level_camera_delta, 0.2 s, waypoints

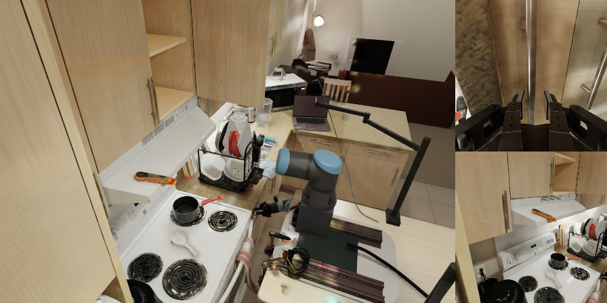R 215 1514 1513, -93 36 8, 35 93 -14, 25. Camera 1392, 0 55 83, 100 0 0

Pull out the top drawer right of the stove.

R484507501500500500499
